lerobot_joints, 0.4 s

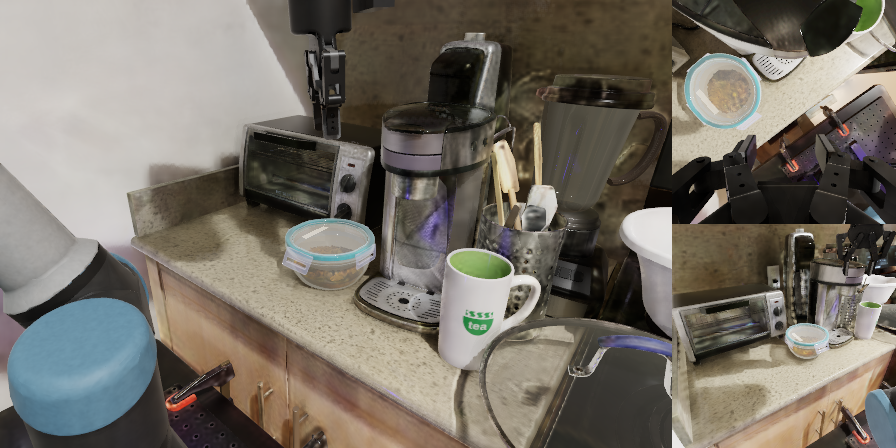R joints -203 -117 105 -82 -92 14, 334 -2 314, 4 -5 -100, -60 -80 2, 54. Camera -86 -375 415, 70 59 -40, 65 -76 1
{"j1.pos": -202.9, "j2.pos": -116.6, "j3.pos": 105.3, "j4.pos": -81.9, "j5.pos": -91.6, "j6.pos": 13.7, "grip.pos": 63}

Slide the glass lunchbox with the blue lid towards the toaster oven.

{"j1.pos": -195.0, "j2.pos": -118.4, "j3.pos": 116.0, "j4.pos": -95.5, "j5.pos": -99.9, "j6.pos": -17.0, "grip.pos": 29}
